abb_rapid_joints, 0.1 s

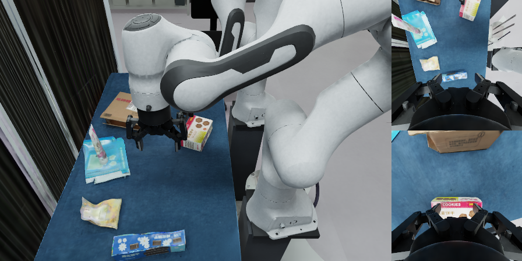R joints 23 -11 2 -174 1 164 0, 271 -125 68, 0 0 -100, -36 -93 0, 85. L joints -1 -41 -1 -154 -1 113 46, 330 240 310, 0 0 -100, -100 4 0, 85. Camera 236 740 847, 0 -72 -69, -100 0 0
T_ROB_R: MoveAbsJ [23.4,-10.6,1.6,-174.4,1.0,164.0,0.3], vmax, fine, tool0;
T_ROB_R: g_MoveTo 84.9;
T_ROB_L: MoveAbsJ [-0.9,-40.7,-0.8,-153.6,-0.7,112.9,46.0], vmax, fine, tool0;
T_ROB_L: g_MoveTo 85.0;

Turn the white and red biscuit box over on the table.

T_ROB_R: MoveAbsJ [23.2,-8.1,1.2,-173.8,0.5,165.9,0.1], vmax, fine, tool0;
